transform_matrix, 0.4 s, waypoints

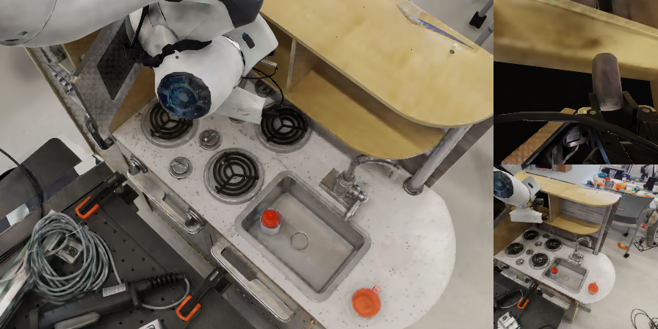R 690 138 316, 70 39 -60, -49 87 0, 28. Camera 267 -284 1062, 29 29 -91, 71 -71 0
matrix: -0.518 -0.493 0.699 0.690 -0.296 0.870 0.394 0.138 -0.802 -0.003 -0.597 0.316; gripper: 0.028

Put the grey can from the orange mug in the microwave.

matrix: -0.541 -0.464 0.702 0.709 -0.289 0.886 0.362 0.149 -0.790 -0.007 -0.614 0.294; gripper: 0.000
